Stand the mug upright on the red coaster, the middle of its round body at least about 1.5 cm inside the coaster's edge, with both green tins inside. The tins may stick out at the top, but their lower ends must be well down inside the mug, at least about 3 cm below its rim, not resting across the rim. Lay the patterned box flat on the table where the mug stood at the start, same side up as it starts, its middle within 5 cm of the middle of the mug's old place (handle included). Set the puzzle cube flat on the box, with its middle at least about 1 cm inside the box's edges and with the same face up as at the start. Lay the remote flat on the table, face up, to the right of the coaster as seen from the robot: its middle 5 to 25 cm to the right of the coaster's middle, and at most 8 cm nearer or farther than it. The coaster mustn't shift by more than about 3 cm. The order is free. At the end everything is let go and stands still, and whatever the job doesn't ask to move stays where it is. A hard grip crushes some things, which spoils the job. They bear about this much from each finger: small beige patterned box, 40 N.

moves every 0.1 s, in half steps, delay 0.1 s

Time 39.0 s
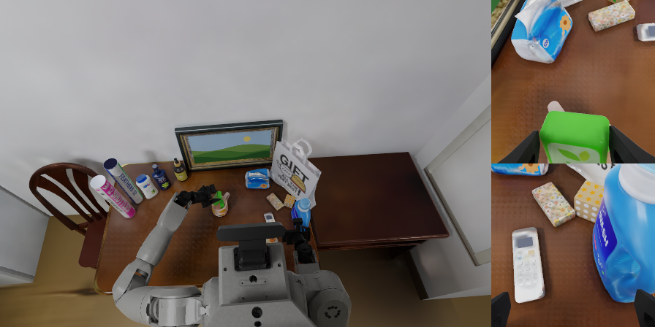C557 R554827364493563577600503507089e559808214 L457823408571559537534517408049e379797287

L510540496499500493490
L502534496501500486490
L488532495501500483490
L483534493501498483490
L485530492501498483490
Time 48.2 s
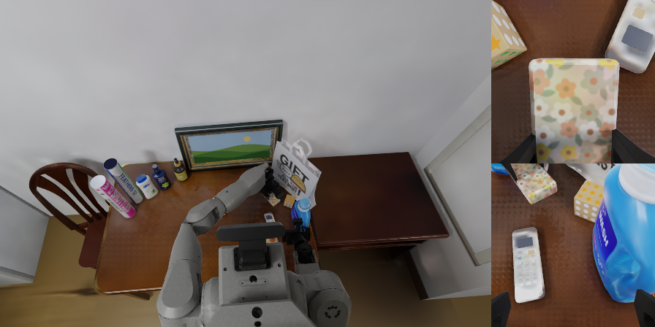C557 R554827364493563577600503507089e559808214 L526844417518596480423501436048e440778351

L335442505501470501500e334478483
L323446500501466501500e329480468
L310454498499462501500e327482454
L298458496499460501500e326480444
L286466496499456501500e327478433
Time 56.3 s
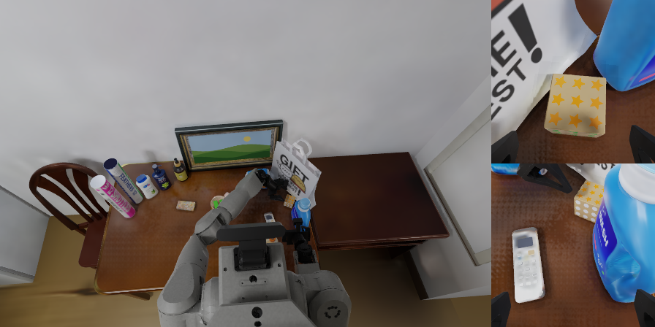C557 R554827364493563577600503507089e559808214 L552849420572566477470500405079e456789343

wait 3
L509506498
L519514491
L532532485
L538550479
L536556481
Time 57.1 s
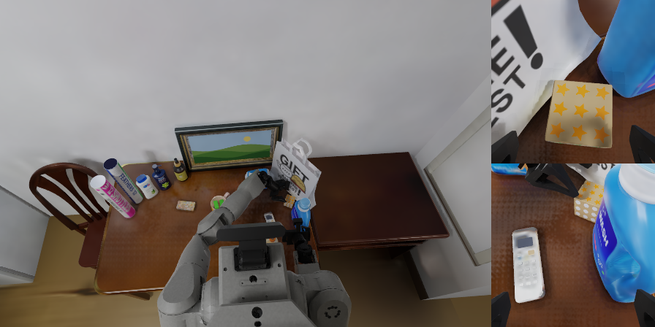C557 R554827364493563577600503507089e559808214 L556854419572566478470502405079e460789342

L533548483
L522530491
L514516495
L506506497500500500461
L501502501500500500461
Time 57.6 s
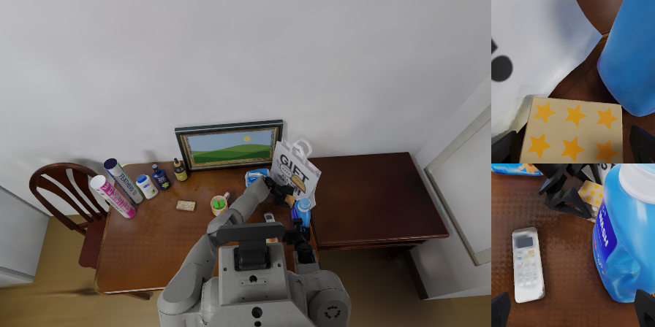C557 R554827364493563577600503507089e559808214 L562862415572566477469501405067e469788341

L499500501500500500474
L497500503499500501487
L497500503499500501487
L497500503501500501487
L496488501
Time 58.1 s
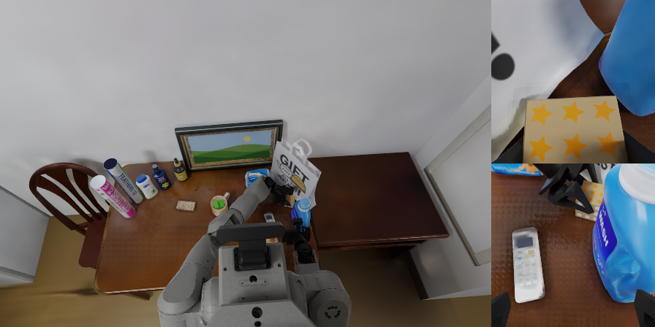C557 R554827364493563577600503507089e559808214 L561862416572566477469500405054e468788341

L493474501
L480446505
L466428507
L431416510e386506511
L403418515499496499490e371504509
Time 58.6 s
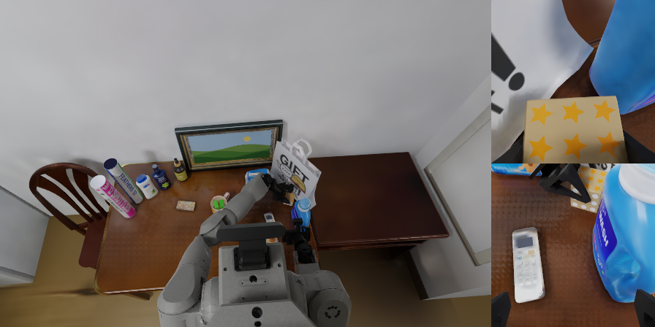C557 R554827364493563577600503507089e559808214 L557849416572566477469501405054e456790341

L375430513500494500490e363506497
L397456511500494500490e397508490
L392462508500492500490e399508483
L428478500
L417480494499494499490
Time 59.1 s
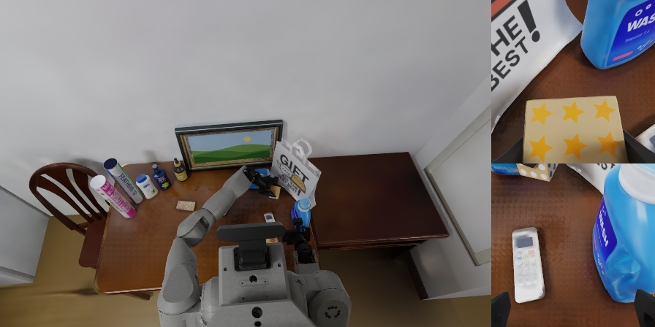C557 R554827364493563577600503507089e559808214 L534837418572567480473501404054e432791340

L441486497
L408480499499494499490
L372484504499490501490
L350474503500488500490
L337486504499484501490
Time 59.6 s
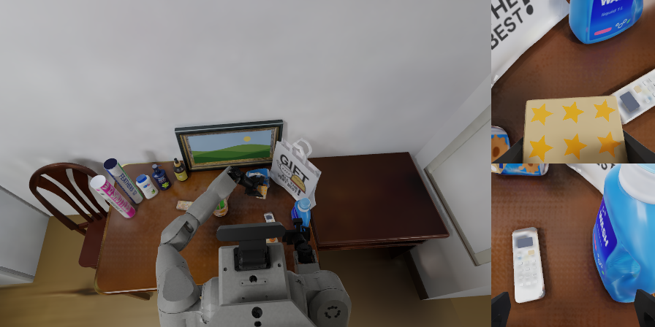C557 R554827364493563577600503507089e559808214 L511832418574566485479502402054e414791334

L340490498499486501490
L347494492499488501490
L350494492499488501490e420494443
L352492493499488499490e427494442
L353498492499488499490
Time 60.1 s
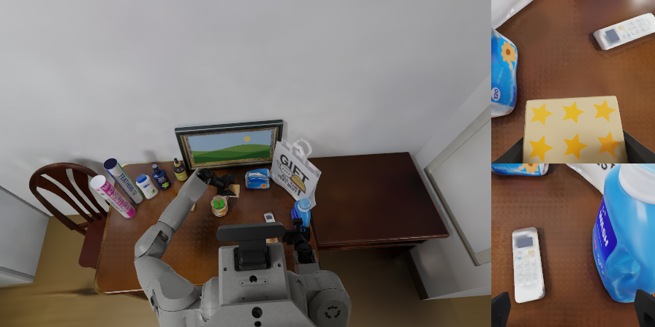C557 R554827364493563577600503507089e559808214 L473828419575566494491502400054e391788322

L352506488499490501490
L350504489499488501490
L349504493500488500490
L347506495500488500490
L349516493499488501490
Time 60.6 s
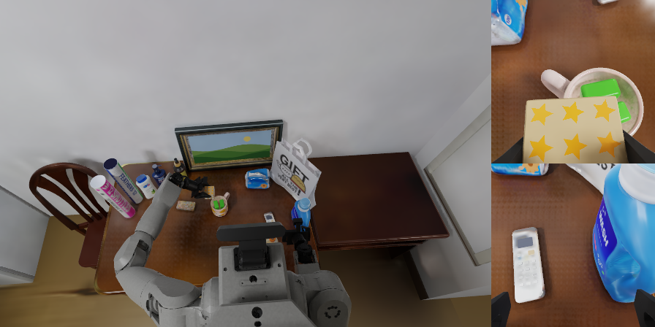C557 R554827364493563577600503507089e559808214 L438829416575566501500502400054e377784310

L352522491497490500490e468486467
L362542490497492500490e483496478
L373556490499494499490
L416576490
L448584493
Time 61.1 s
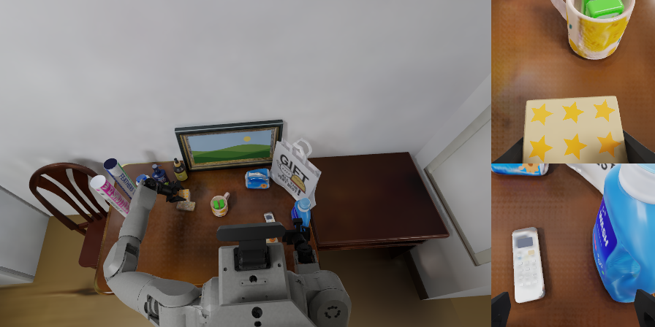C557 R554827364493563577600503507089e559808214 L404839414575567504505501400054e372782306

L483568499
L507546502
L511516506
L504500507
L500494506
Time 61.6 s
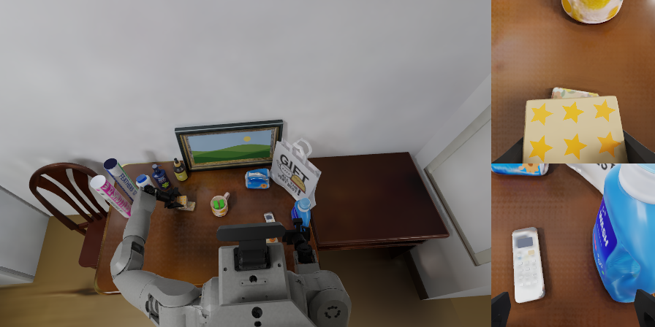C557 R554827364493563577600503507089e559808214 L403851413575566503505499400054e375785308

L498494504
L499496501
hold
hold
hold
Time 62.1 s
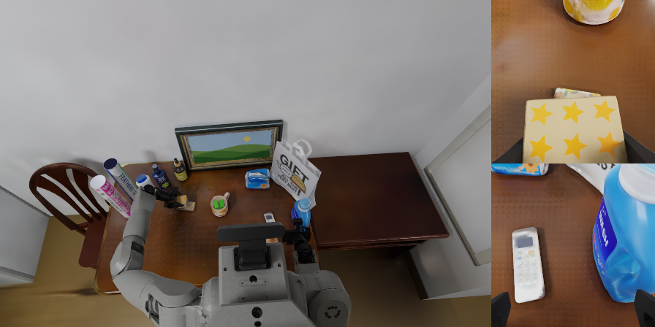C557 R554827364493563577600503507089e559808214 L403851413575566503505500400054e376784309

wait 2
L506504500500508500490
L510508499500518500490
L511508503501520501490
L514508506501520501490
L511516503500514500490
